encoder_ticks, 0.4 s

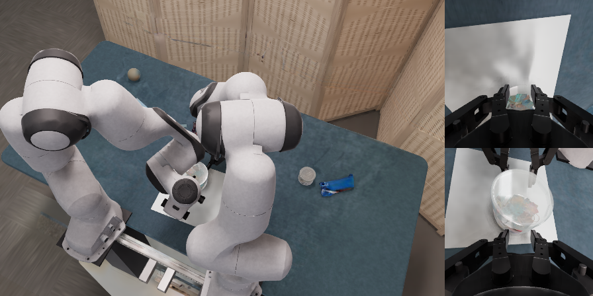R joints 14 21 14 -134 29 128 137, 324 19 40, -52 25 -82, 3 96 27, 38. L joints -30 0 -26 -166 60 151 26, 201 21 40, 35 24 -91, 3 96 27, 38. Camera -245 -315 1249, 47 21 -86, 42 -91 0
2205,2286,2203,523,2379,3506,3603,38,1702,2044,1747,163,2731,3764,2346,38

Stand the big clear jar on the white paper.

2195,2254,2192,573,2355,3420,3621,82,1608,1855,1749,104,2426,3716,2569,38
